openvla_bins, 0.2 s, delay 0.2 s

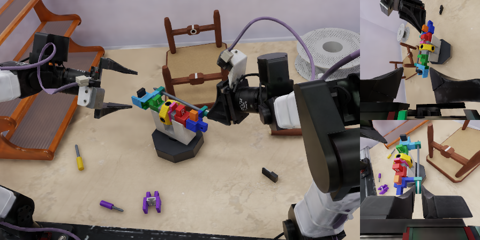R 80 -21 799, -73 -8 68, 63 -47 61, 15. L -120 -73 789, 97 15 20, -18 97 15, 77. Camera 701, -16 -67 -73

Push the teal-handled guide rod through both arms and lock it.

129 128 129 106 116 140 0 128 128 128 128 128 128 222
